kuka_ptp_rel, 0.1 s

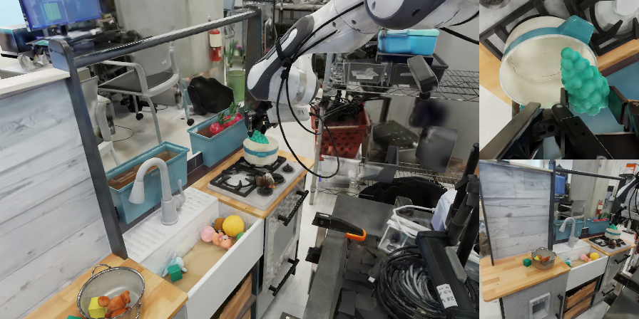R joints -38 61 1 -78 20 163 -17, 657 -485 149, 39 -16 -91, 60 79 12, 44. Camera 279 464 635, 36 -79 -50, -91 -42 0

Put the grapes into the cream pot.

PTP_REL {A1 -0.55, A2 1.19, A3 0.08, A4 1.78, A5 -0.01, A6 -0.12, A7 -0.64}
GRIP(4.0)
